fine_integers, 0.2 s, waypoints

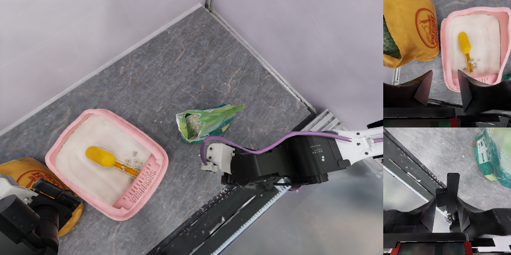R 103 -119 210, 29 37 -88, 71 -70 -6, 46. L 319 282 264, 66 15 -73, 23 -97 0, 55. Camera 147 -2 801, 21 -16 -96, -62 -78 0
10329,-11861,21047,-26301,-10721,-6171,4608,31950,28201,26375,-28332,-3249,-11148,5513

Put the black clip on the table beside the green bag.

10755,-15401,21579,-27046,-9742,-5881,0,31945,28200,26369,-28334,-3247,-11146,5618
